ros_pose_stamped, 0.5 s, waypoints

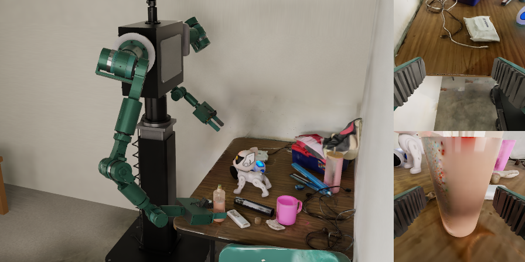R 335 -228 43, 69 68 -25, 71 -71 1, 80. L 151 524 137, 76 -1 -65, -2 -100 0, 80. Base. Camera 689 -1682 936, -27 90 -34, 96 29 0
right_pose: {position: {x: 0.3352, y: -0.2275, z: 0.0430}, orientation: {x: -0.730, y: -0.306, z: -0.566, w: 0.230}}
right_gripper: {position: 0.0800}
left_pose: {position: {x: 0.1506, y: 0.5239, z: 0.1370}, orientation: {x: 0.908, y: -0.009, z: 0.420, w: 0.003}}
left_gripper: {position: 0.0800}
base: {forward: 0.0000, left: 0.0000, turn_left: 0.000}

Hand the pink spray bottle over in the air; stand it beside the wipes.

right_pose: {position: {x: 0.3352, y: -0.2275, z: 0.0430}, orientation: {x: -0.734, y: -0.303, z: -0.563, w: 0.229}}
right_gripper: {position: 0.0350}
left_pose: {position: {x: 0.1509, y: 0.5239, z: 0.1372}, orientation: {x: 0.908, y: -0.008, z: 0.419, w: 0.002}}
